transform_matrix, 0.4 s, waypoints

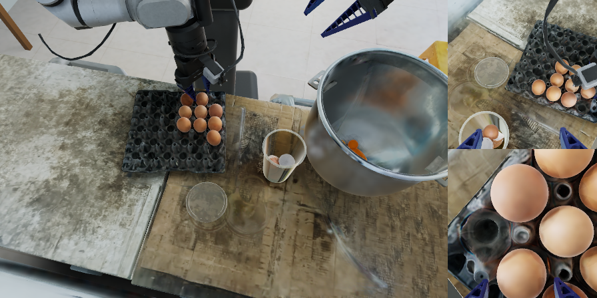R 282 -46 87, 19 18 -96, 69 -72 0, 47. L 391 181 432, 28 -71 -64, -93 -38 0, 58. Camera 820 17 783, -46 0 -89, 0 100 0
right matrix: 0.698 0.690 0.192 0.282 0.665 -0.724 0.184 -0.046 0.266 -0.001 -0.964 0.087; gripper: 0.047
left matrix: 0.245 -0.927 0.285 0.391 -0.596 -0.376 -0.710 0.181 0.765 0.004 -0.644 0.432; gripper: 0.058

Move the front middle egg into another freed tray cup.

right matrix: 0.695 0.694 0.187 0.282 0.670 -0.720 0.183 -0.047 0.262 -0.001 -0.965 0.078; gripper: 0.030
left matrix: 0.246 -0.926 0.285 0.391 -0.595 -0.376 -0.710 0.181 0.765 0.005 -0.644 0.432
